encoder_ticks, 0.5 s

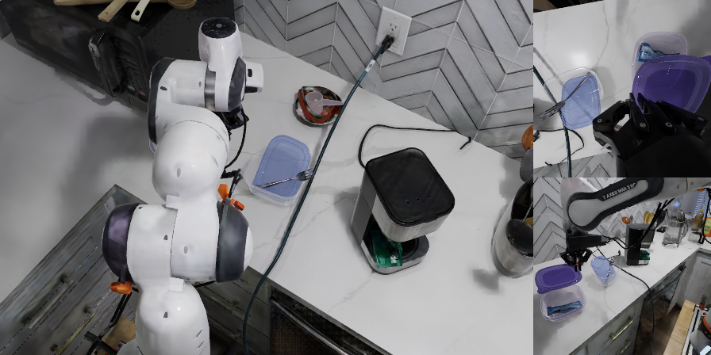R joints 5 8 17 -105 -1 120 40, 587 225 134, 6 5 -100, 31 95 7, 16. Camera -156 -248 1237, 49 24 -84, 44 -90 0
2102,2141,2237,851,2034,3415,2498,16

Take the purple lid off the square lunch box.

2103,2384,2190,1182,1967,3308,2497,0
